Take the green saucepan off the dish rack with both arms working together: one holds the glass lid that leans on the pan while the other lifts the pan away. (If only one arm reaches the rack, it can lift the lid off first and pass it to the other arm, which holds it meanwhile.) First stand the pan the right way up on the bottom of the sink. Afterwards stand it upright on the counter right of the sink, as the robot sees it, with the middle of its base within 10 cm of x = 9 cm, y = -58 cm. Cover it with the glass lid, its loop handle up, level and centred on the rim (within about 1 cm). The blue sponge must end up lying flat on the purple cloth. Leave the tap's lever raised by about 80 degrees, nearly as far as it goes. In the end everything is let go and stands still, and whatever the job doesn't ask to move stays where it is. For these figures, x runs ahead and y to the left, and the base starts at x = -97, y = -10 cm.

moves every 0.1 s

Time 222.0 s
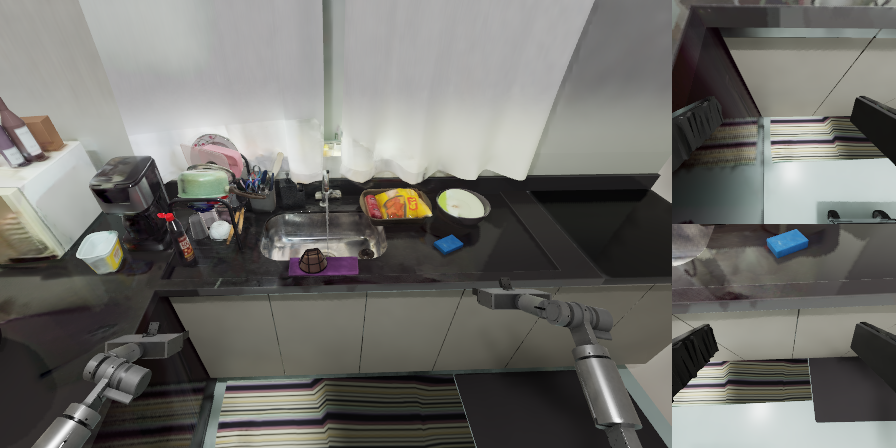C540 R625708416497567574600502502096e634670280 L370729388501571570600497501096e366673254 E500539

R504499497499497499500 L505492502499501499460 B500500503
R509498493499494498500 L510484504499501499460
R520496486497487495500 L520466509498503498474
R528496480496481492500 L529453511497504496486
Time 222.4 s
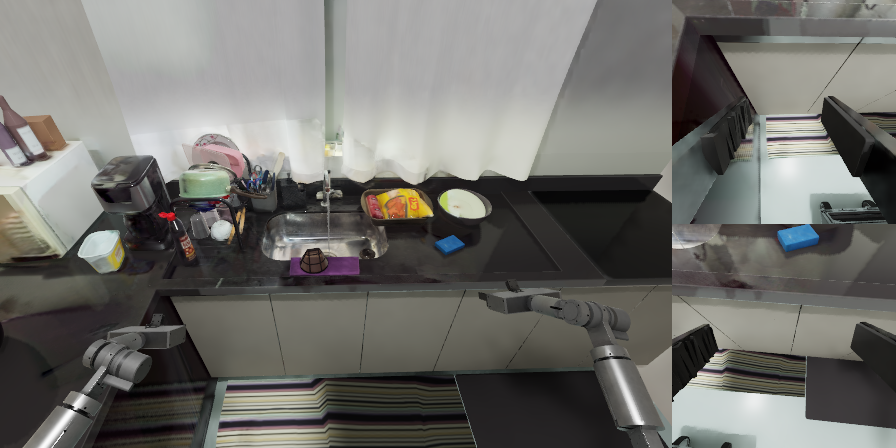C540 R630706412489570571598498518096e645668278 L376719390505574568600494499050e366673259 E500539

R533494479496480491500 L532445514497505496494
R534495477495480491500 L533443515497505496500
R534494477495479491500 L533442516497505496500
R534494477495479491500 L534442515497505496500
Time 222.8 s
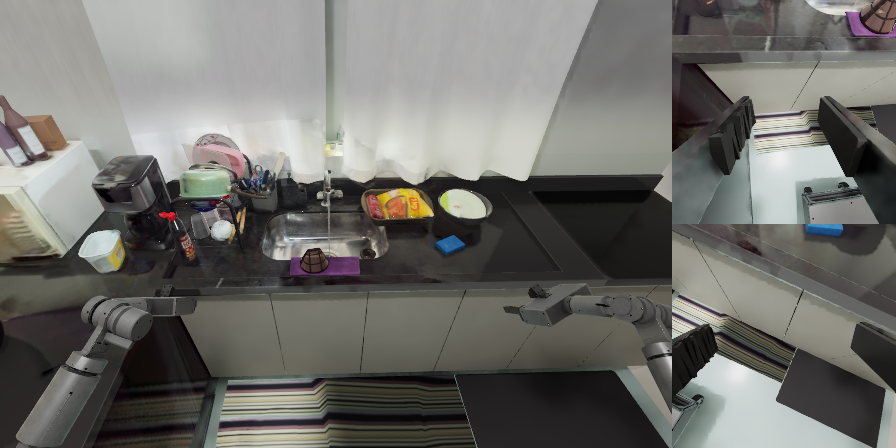C540 R643704402477577560587488549096e667661277 L390696396515577562599488492047e369670276 E500539

R534494478495479491500 L534441516497505496500
R534494478495479491500 L534442516497505496500
R534493477496479492500 L534442516497505496500
R534493477496479492500 L534441515497505495500
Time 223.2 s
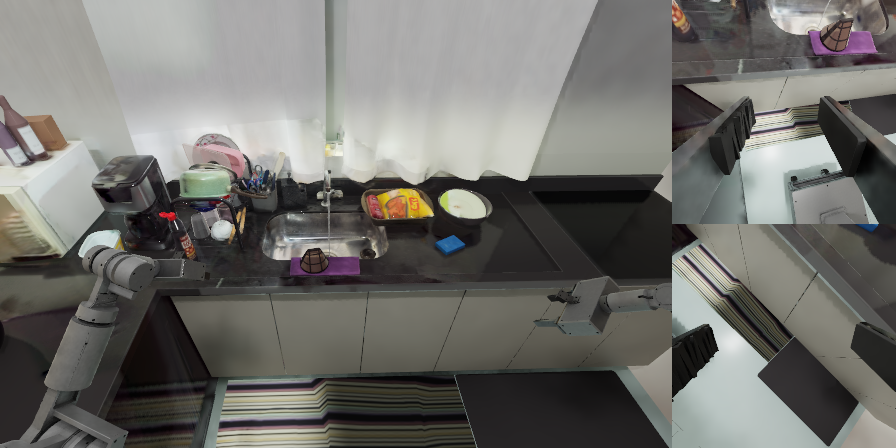C540 R657702392470584546564482575096e683651278 L405672402524580556597481485047e377663299 E500539

R534494478495479491500 L534441515497505495500
R534493478495479491500 L534442515497505496500
R533492478496479492500 L534442515497505496500
R533493478495479492500 L534442514496505495500
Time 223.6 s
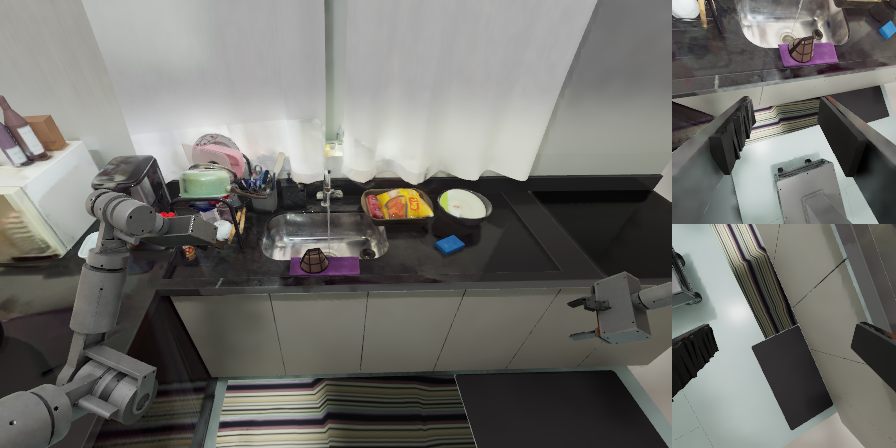C540 R671699381469591528533482593096e693641280 L419648407533581548594474479047e387648320 E500539

R533493478495480491500 L533443514497504495500
R533492479496479491500 L532445514497504496500
R533493478496479492500 L523460509498503497500
R533493478495480492500 L515474506499502498500
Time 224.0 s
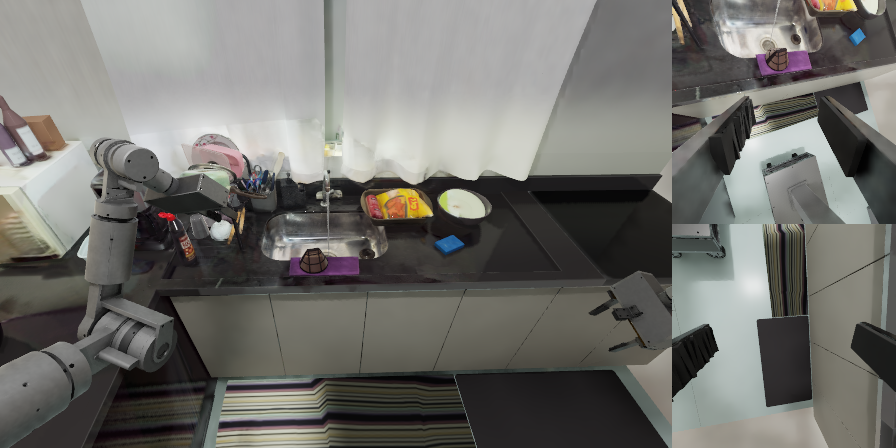C540 R684696371474596512499487599096e699633282 L430629412540581543592468476047e395633333 E500539

R533493478495479491500 L507489503
R533492478496479491500 L502496501
R532493478496480492500
R531494479495480492500
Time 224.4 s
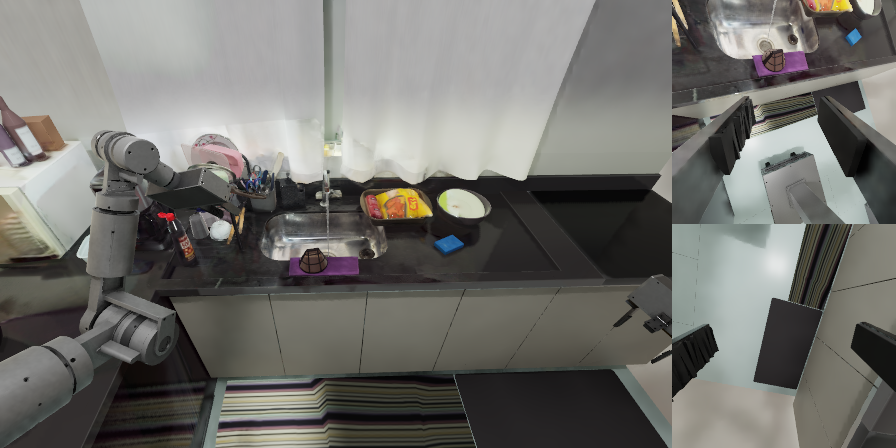C540 R698694362485599499466496594096e704627283 L431627413540581543591468475047e396631334 E500539

R522495486496486494500
R514496492498492497500
R507498496500496499500
R502500499
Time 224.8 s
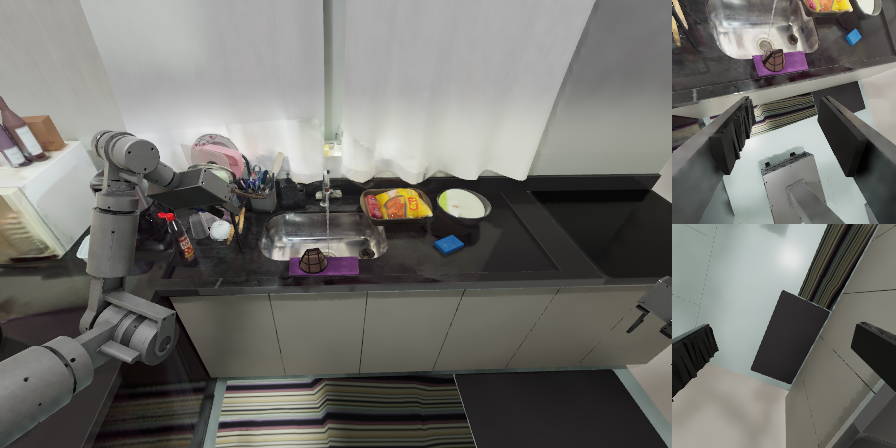C540 R703693359489599495456500590096e705625283 L431627413540581543591468475047e396631334 E500539

hold
hold
B504502501
B509504501
B513506501
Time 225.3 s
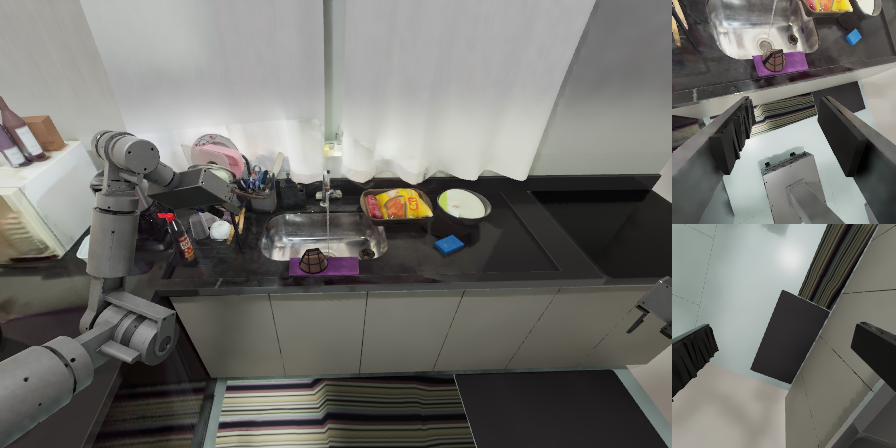C540 R703693359489599495456500590096e705624283 L431627413540581543591468475047e396631334 E500539

B517508501
B519509501
B519509501
B520509501
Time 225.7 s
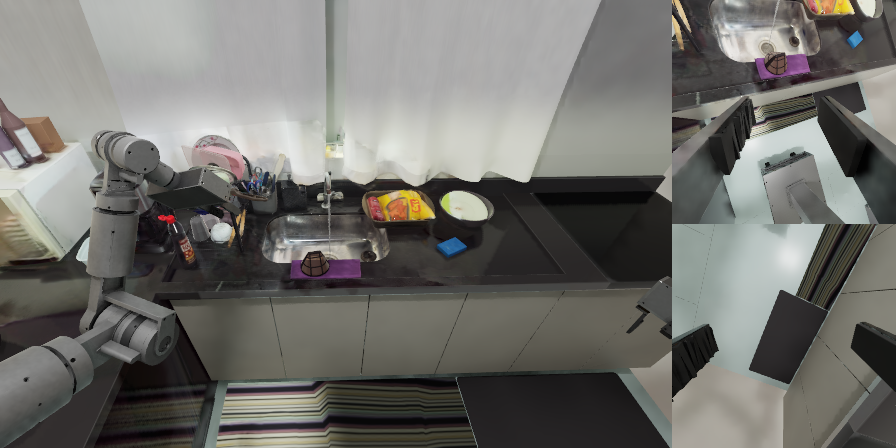C540 R703693359489599495456500590096e706624283 L431627413540581543591468475047e396631334 E500539

B520509501
B520509501
B520509501
B519510502
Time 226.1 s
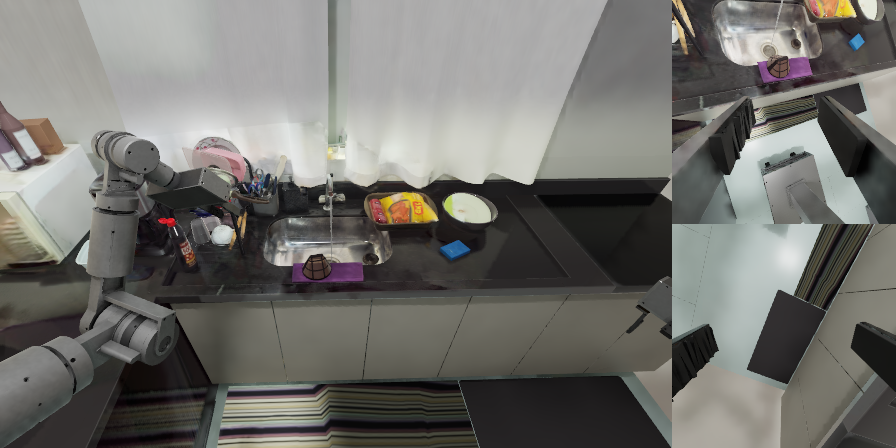C540 R703693359489599495456500590096e706624283 L431627413540581543591468475047e396631334 E500539

B519510502
B519510501
B519510501
B520509501
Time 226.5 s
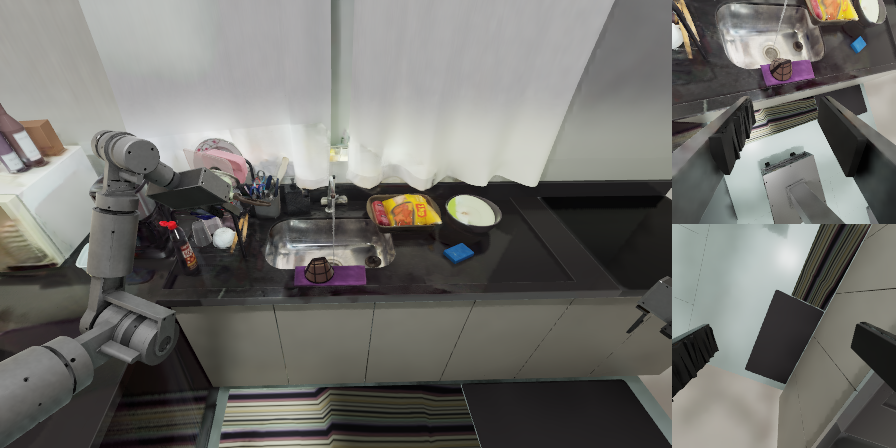C540 R703693359489599495456500590096e706624283 L431627413540581543591468475047e396631334 E500539

B520509501
B520509501
B520509501
B519510502
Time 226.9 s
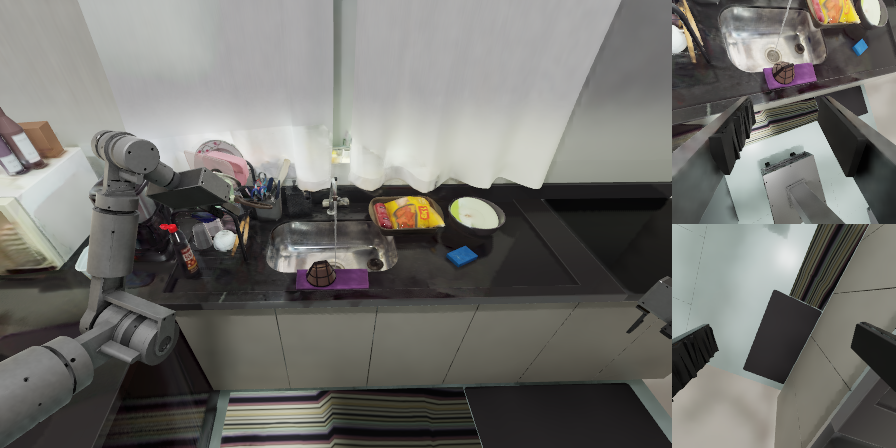C540 R703693359489599495456500590096e706624283 L431627413540581543591468475047e396631334 E500539

B519510501
B519510501
B519510501
B520509502
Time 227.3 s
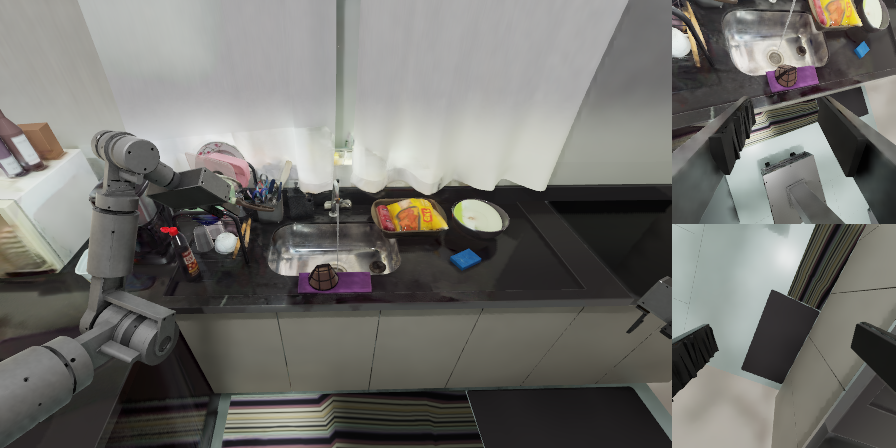C540 R703693359489599495456500590096e706624283 L431627413540581543591468475047e396631334 E500539

B520509502
B520509501
B520509501
B520510501
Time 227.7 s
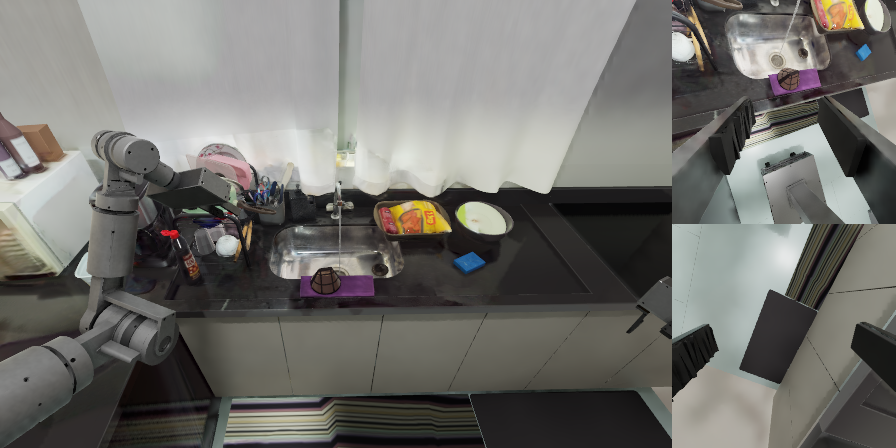C540 R703693359489599495456500590096e706624283 L431627413540581543591468475047e396631334 E500539

B519510501
B519510501
B519510501
B519509501
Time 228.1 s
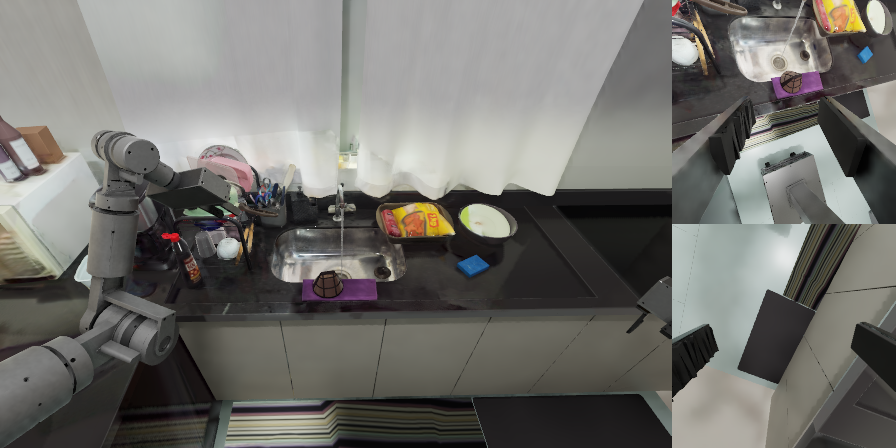C540 R703693359489599495456500590096e706624283 L431627413540581543591468475047e396631334 E500539

B520509501
B520509501
B520509501
B520510502
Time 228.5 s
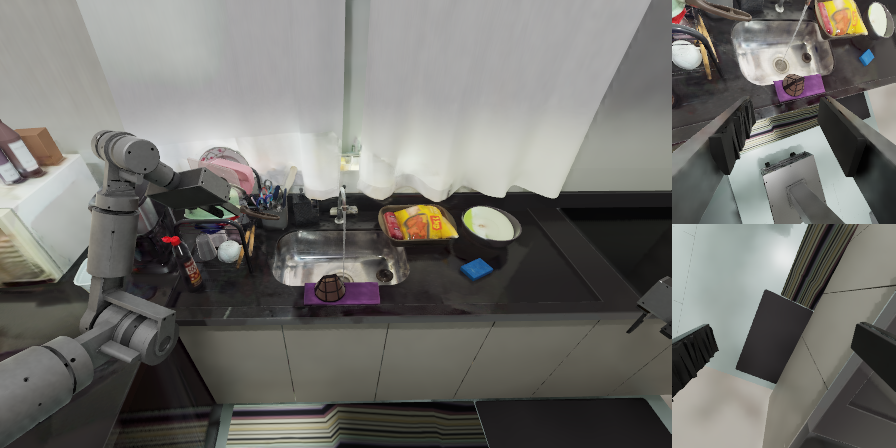C540 R703693359489599495456500590096e706624283 L431627413540581543591468475047e396631334 E500539

B520510502
B519510501
B519510501
B519509501
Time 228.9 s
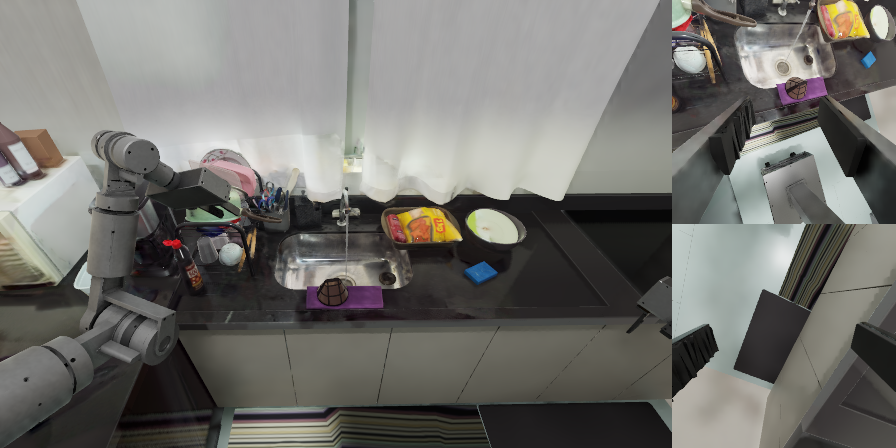C540 R703693359489599495456500590096e706624283 L431627413540581543591468475047e396631334 E500539

B519509501
B520509501
B520510501
B520510501
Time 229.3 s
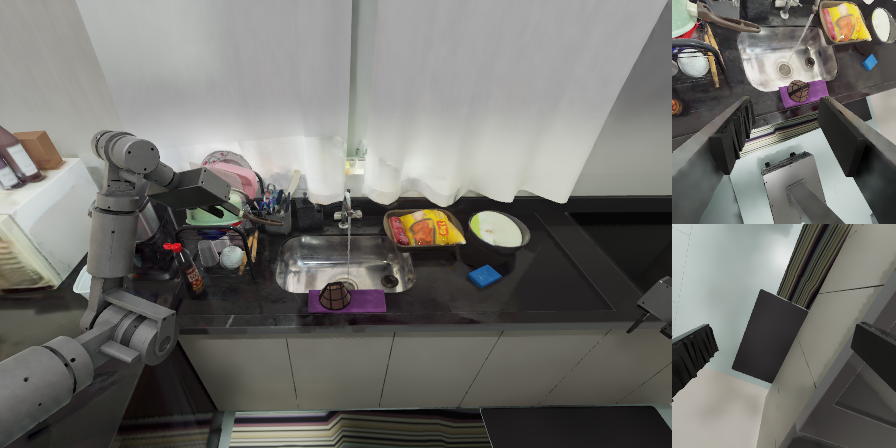C540 R703693359489599495456500590096e706624283 L431627413540581543591468475047e396631334 E500539

B520510502
B520510502
B520509501
B520509501
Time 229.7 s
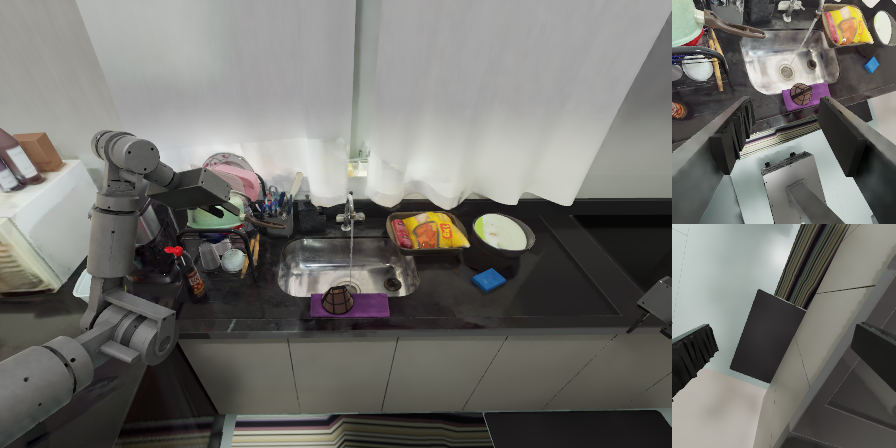C540 R703693359489599495456500590096e706624283 L431627413540581543591468475047e396631334 E500539

B519509501
B519509501
B519510501
B519510501
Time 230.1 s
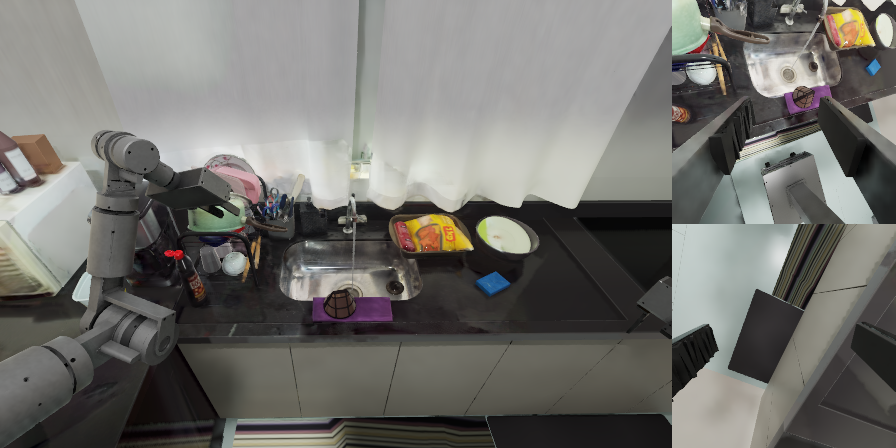C540 R703693359489599495456500590096e706624283 L431627413540581543591468475047e396631334 E500539

B520510501
B520510501
B520509501
B520509502
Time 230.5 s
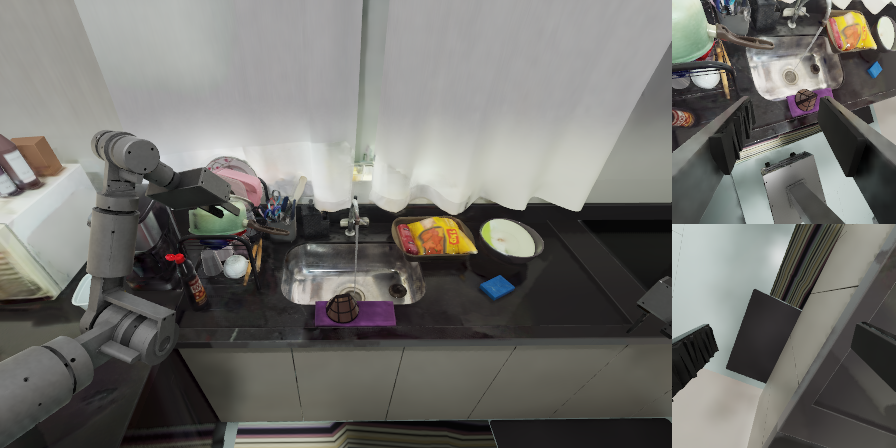C540 R703693359489599495456500590096e706624283 L431627413540581543591468475047e396631334 E500539

B519509502
B519509502
B519510501
B520510501
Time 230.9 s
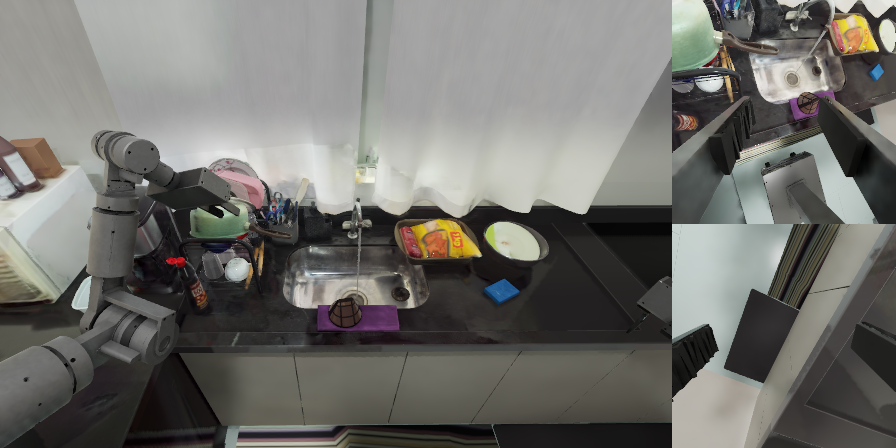C540 R703693359489599495456500590096e706624283 L431627413540581543591468475047e396631334 E500539

B520510501
B520510501
B520509501
B520509501
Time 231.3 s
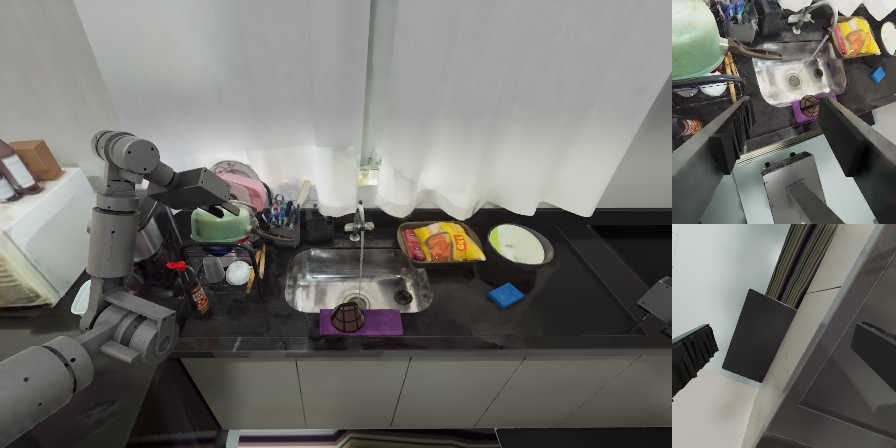C540 R703693359489599495456500590096e706624283 L431627413540581543591468475047e396631334 E500539

B520509501
B520510501
B519510501
B519510501
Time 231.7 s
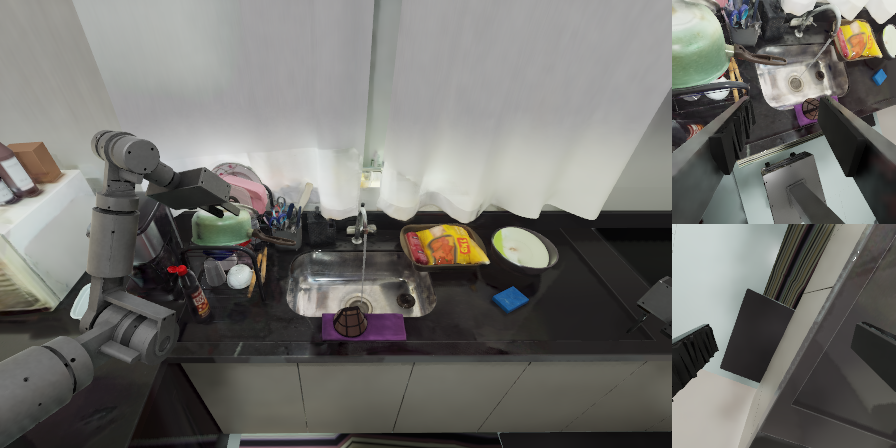C540 R703693359489599495456500590096e706624283 L431627413540581543591468475047e396631334 E500539

B519510502
B519509501
B520509501
B520509501
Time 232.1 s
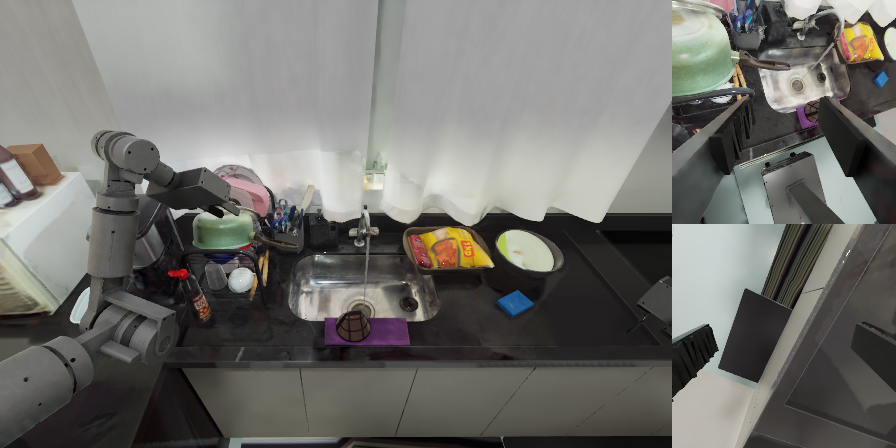C540 R703693359489599495456500590096e706624283 L431627413540581543591468475047e396631334 E500539

B520509501
B520510502
B520510502
B520510501
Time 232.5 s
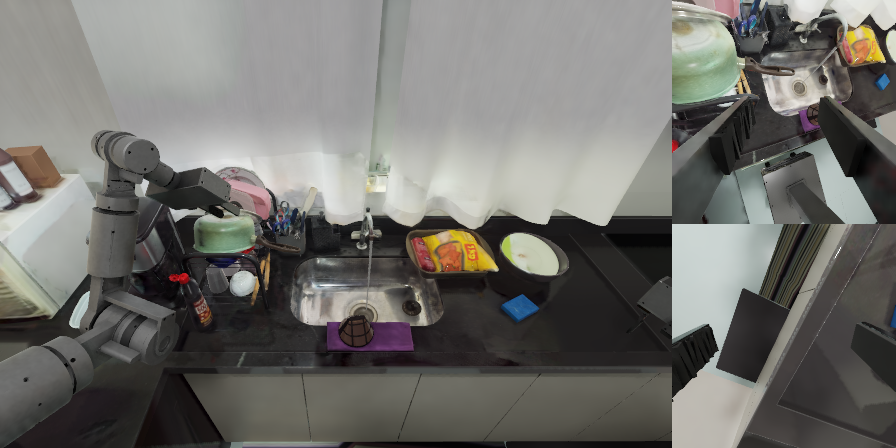C540 R703693359489599495456500590096e706624283 L431627413540581543591468475047e396631334 E500539

B520510501
B519509501
B519509501
B519509501
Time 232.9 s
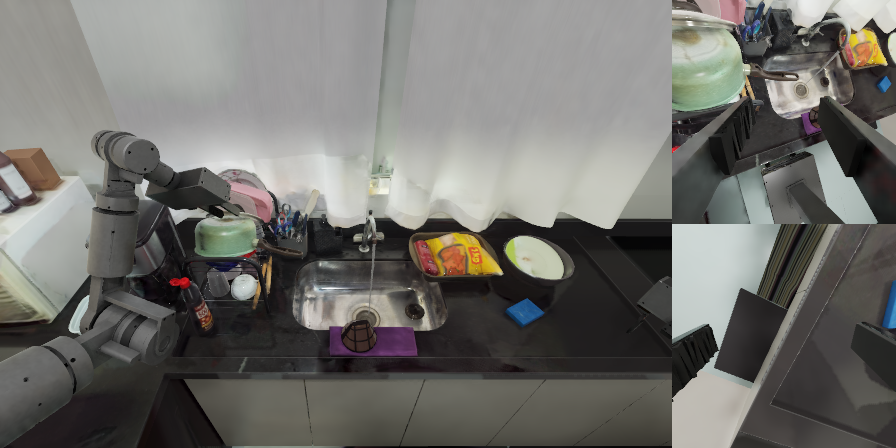C540 R703693359489599495456500590096e706624283 L431627413540581543591468475047e396631334 E500539

B519509501
B520510501
B520510502
B520510501
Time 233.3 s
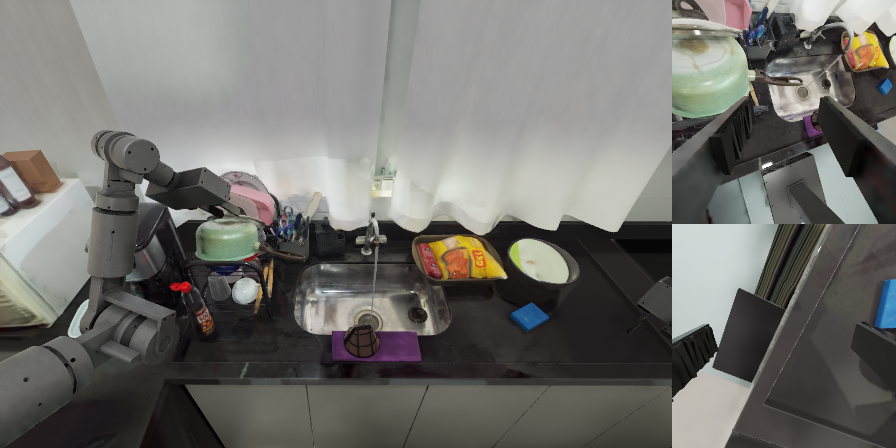C540 R703693359489599495456500590096e706624283 L431627413540581543591468475047e396631334 E500539

B520510501
B520510501
B520509501
B520509502
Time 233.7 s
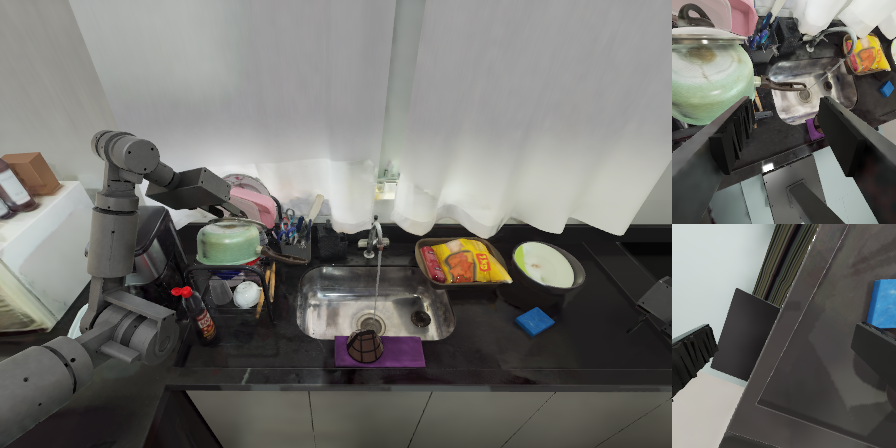C540 R703693359489599495456500590096e706624283 L431627413540581543591468475047e396631334 E500539

B520509502
B519509501
B519510501
B519510501
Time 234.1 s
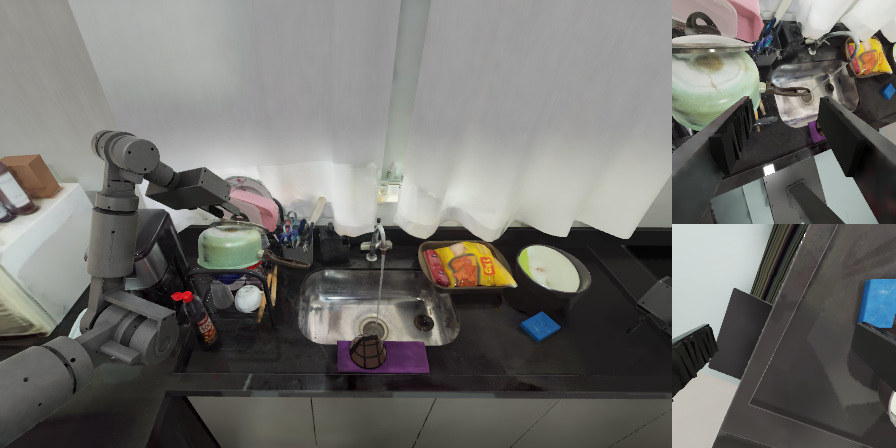C540 R703693359489599495456500590096e706624283 L431627413540581543591468475047e396631334 E500539

B519510501
B520510501
B520509501
B520509501
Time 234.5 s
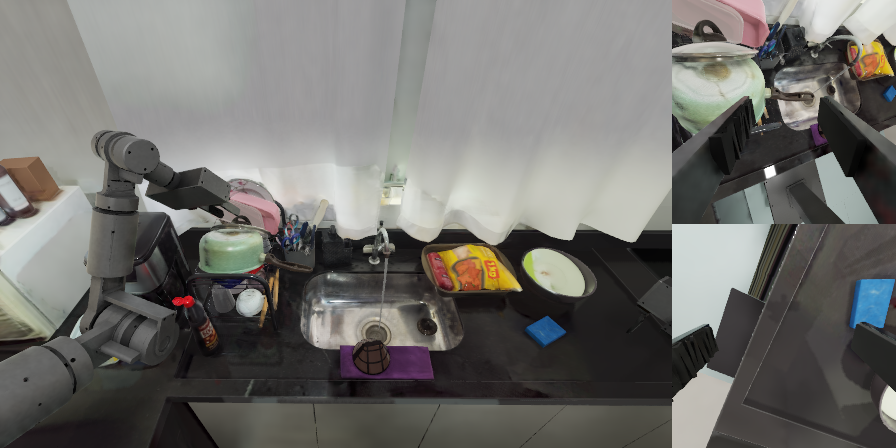C540 R703693359489599495456500590096e706624283 L431627413540581543591468475047e396631334 E500539

B520509502
B520509502
B520510502
B520510501
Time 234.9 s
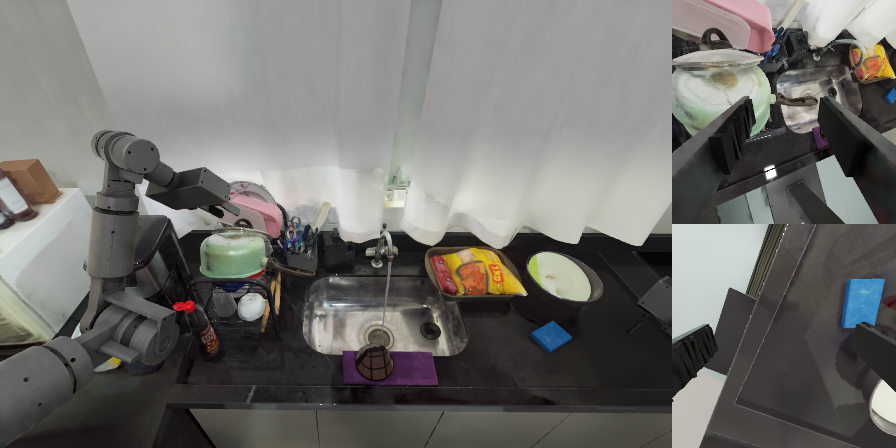C540 R703693359489599495456500590096e706624283 L431627413540581543591468475047e396631334 E500539

B519510501
B519510501
B519509501
B519509501
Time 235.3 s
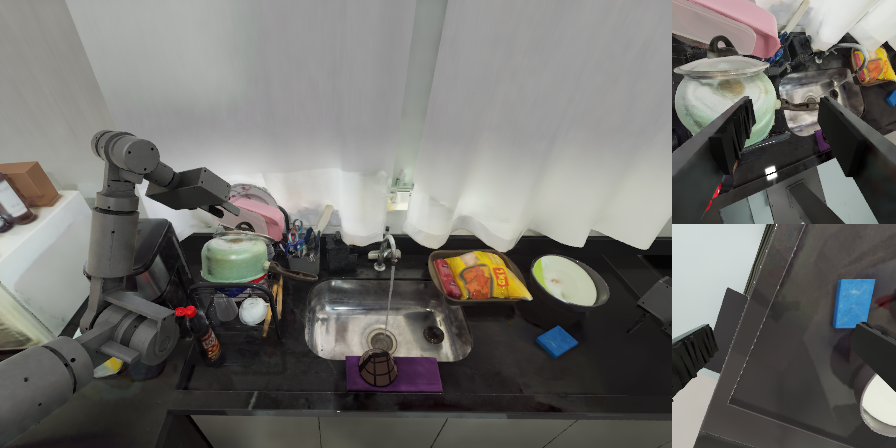C540 R703693359489599495456500590096e706624283 L431627413540581543591468475047e396631334 E500539

B520509501
B520509501
B520510501
B520510501
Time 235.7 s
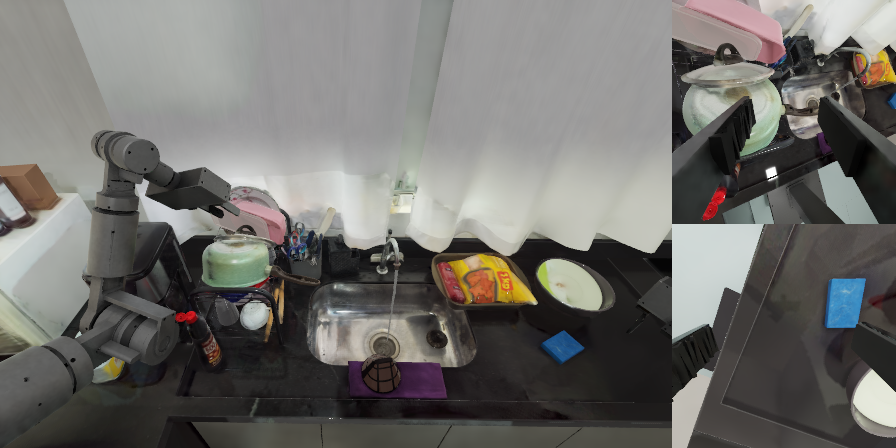C540 R703693359489599495456500590096e706624283 L431627413540581543591468475047e396631334 E500539

B520510502
B520510502
B519509502
B519509501
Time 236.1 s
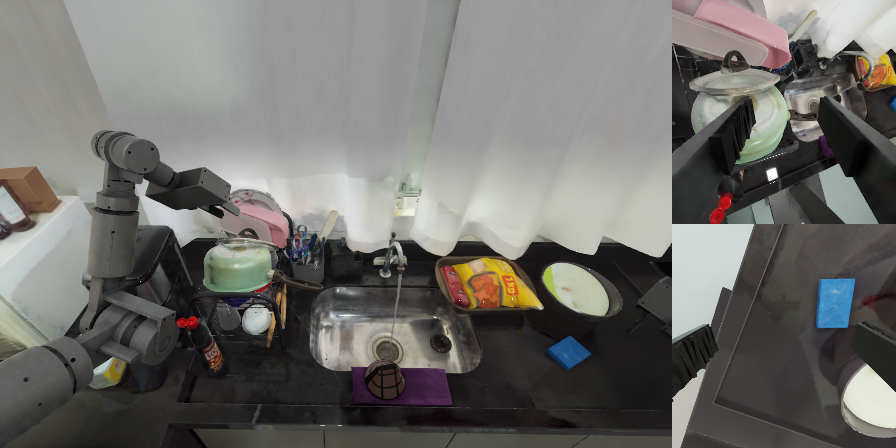C540 R703693359489599495456500590096e706624283 L431627413540581543591468475047e396631334 E500539

B519509501
B519509501
B520510501
B520510501
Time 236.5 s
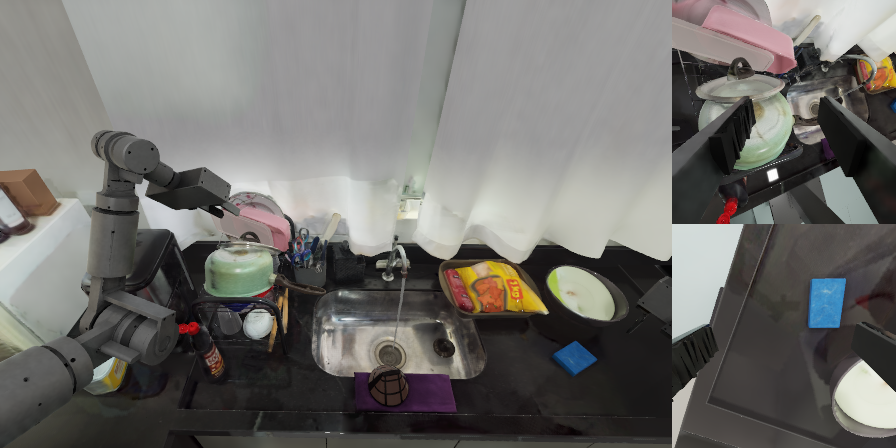C540 R703693359489599495456500590096e706624283 L431627413540581543591468475047e396631334 E500539

B520510501
B520510501
B520509501
B520509501
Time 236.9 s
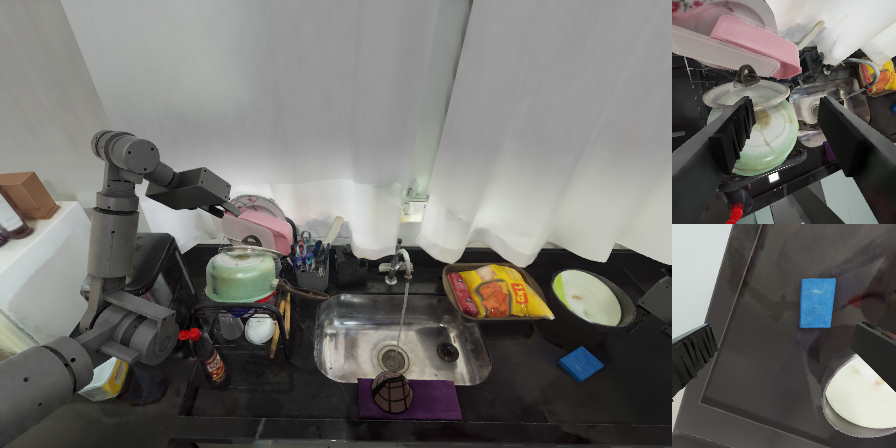C540 R703693359489599495456500590096e706624283 L431627413540581543591468475047e396631334 E500539

B520509501
B519509501
B519510501
B519510502
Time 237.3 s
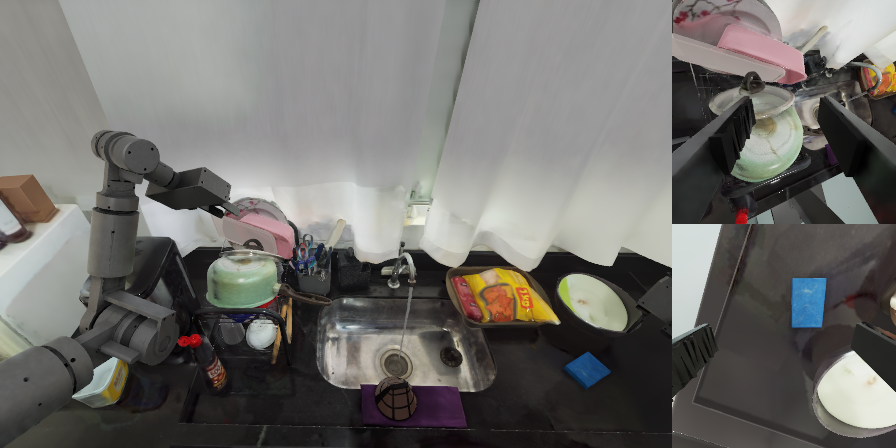C540 R703693359489599495456500590096e706624283 L431627413540581543591468475047e396631334 E500539

B520510502
B520510502
B520509501
B520509501
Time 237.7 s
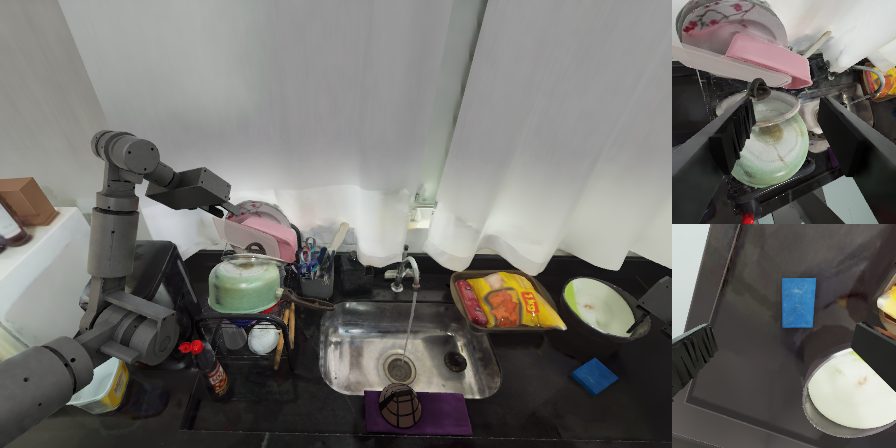C540 R703693359489599495456500590096e706624283 L431627413540581543591468475047e396631334 E500539

B520509501
B519509501
B515508501
B510506501
